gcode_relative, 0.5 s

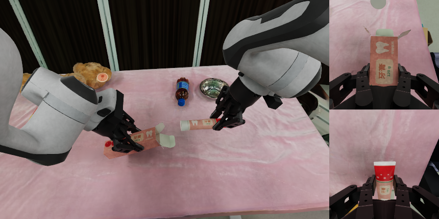R 422 -178 203, -2 41 -91, -100 -9 -2, 30. L 394 54 144, 5 -65 -76, -100 -6 -1, 43. Camera -12 -18 725, 67 -1 -74, 0 -100 1

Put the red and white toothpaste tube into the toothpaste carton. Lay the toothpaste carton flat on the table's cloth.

T1 G91 G1 X-1.0 Y28.1 Z-7.2 A-1.0 B-0.1 C-0.3 S0.0
T2 G91 G1 X-0.1 Y0.0 Z0.4 A0.0 B0.0 C0.0 S3.4
